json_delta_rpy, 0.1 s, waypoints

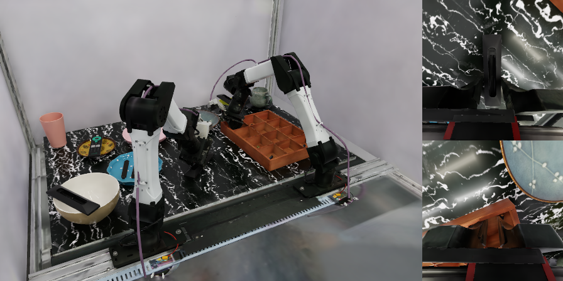R 450 -204 22, 13 39 -91, 95 -31 0, 22. L 284 32 21, 40 -51 -76, -78 -63 2, 44. Camera -633 421 705, 78 -37 -51, -44 -90 0

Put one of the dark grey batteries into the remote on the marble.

{"right": {"position": {"x": -2.7, "y": -0.9, "z": -4.0}, "rotation": {"roll": -0.5, "pitch": 0.5, "yaw": -0.3}}, "left": {"position": {"x": 1.0, "y": -0.2, "z": -1.1}, "rotation": {"roll": -0.9, "pitch": -1.9, "yaw": -1.0}, "grip": 0.33}}
